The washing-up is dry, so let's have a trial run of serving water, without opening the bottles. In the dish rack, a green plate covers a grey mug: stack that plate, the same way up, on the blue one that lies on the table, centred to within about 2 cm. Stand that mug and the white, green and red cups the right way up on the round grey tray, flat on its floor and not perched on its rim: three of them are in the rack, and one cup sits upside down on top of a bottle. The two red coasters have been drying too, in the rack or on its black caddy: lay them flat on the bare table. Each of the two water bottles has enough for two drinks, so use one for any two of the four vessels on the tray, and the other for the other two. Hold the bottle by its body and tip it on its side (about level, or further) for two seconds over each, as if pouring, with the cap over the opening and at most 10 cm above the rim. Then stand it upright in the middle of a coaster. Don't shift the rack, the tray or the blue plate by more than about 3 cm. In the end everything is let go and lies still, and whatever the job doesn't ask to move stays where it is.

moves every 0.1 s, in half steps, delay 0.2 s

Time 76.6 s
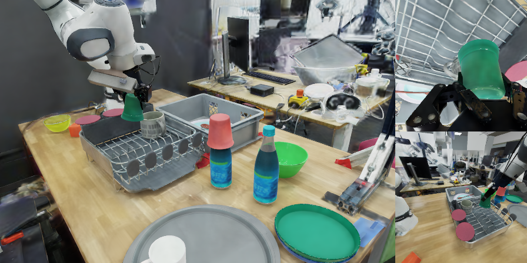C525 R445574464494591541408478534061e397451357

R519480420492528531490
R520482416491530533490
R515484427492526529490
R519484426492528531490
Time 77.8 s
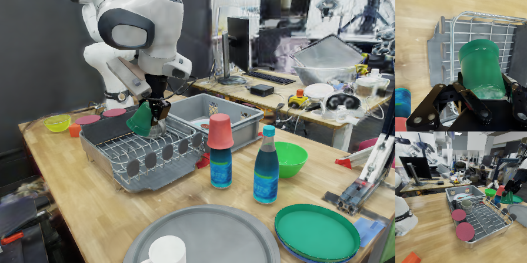C525 R461572430470590532442456568061e402448347

R531490447493528532490
R534492444491530533490
R529494453492526529490
R535494448492528531490
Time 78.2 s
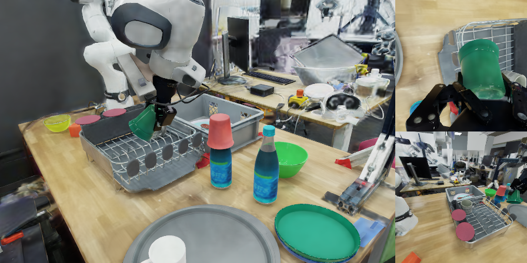C525 R466571419462587532457452577061e405449345

R537494443491530533490
R533492452492526529490
R537492447492528531490
R538492443491530533490
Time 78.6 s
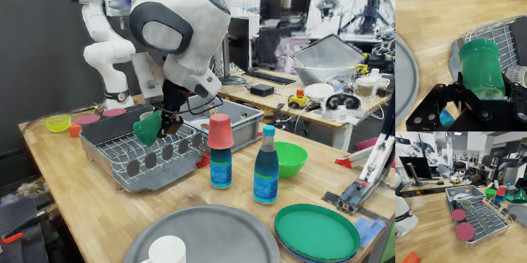C525 R472571407454582534477452584061e411451344

R533494454492526531490
R538504452491528533490
R540512450490530537490
R531510466492524529490
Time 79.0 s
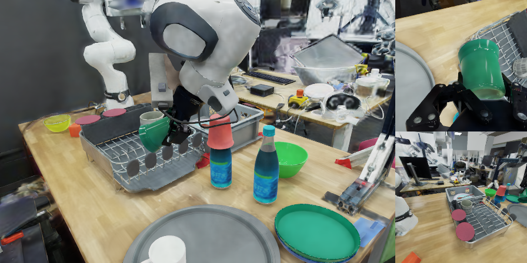C525 R476571398448577536492454588061e416453343

R533524467493528532490
R534534469492532535490
R527524484494526530490
R529538483492528531490
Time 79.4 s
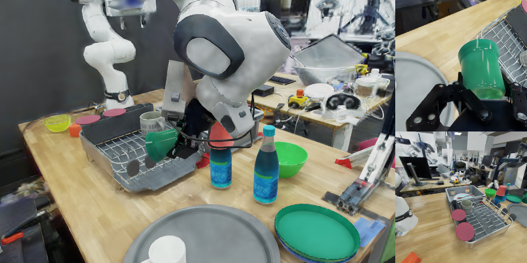C525 R481576388441571539512460591061e425459342

R529548483491530533490
R524538491493526527490
R525548489494526530490
R525556489493530533490
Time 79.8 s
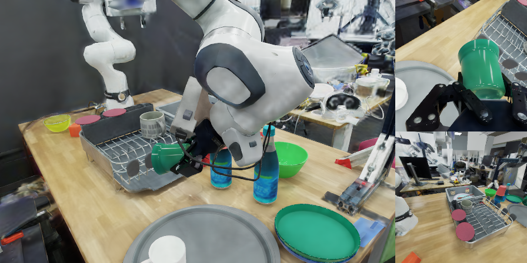C525 R484583383437565543528467590061e433466342

R523548493492526529490
R526558492492528531490
R527564490491530533490
R525554494492526529490
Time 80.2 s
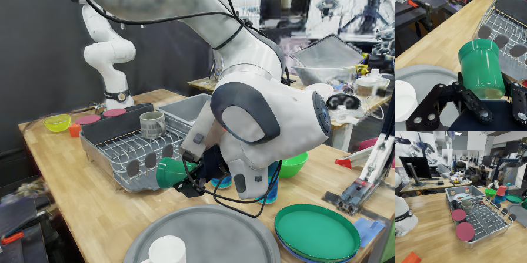C525 R486591379435559547541475588061e440474341

R527560490492528529490
R529564489492528531490
R528554493492526529490
R527558496493522525490
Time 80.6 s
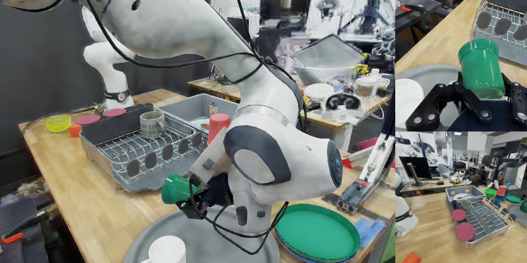C525 R488603375433552554556487582061e447485339

R525554500495518521490
R521550505496516518490
R520540509497514514490
R518532510498512512490
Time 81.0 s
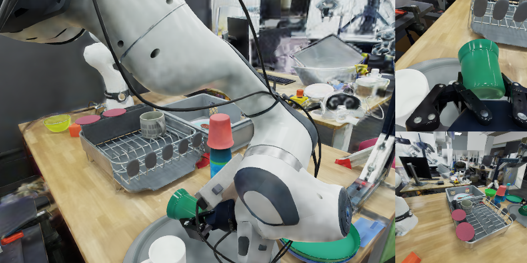C525 R490613372433547558564496577061e452495337

R517516512499508510490
R516510514502506507490
R516506516502506505490
R513506517502506505490
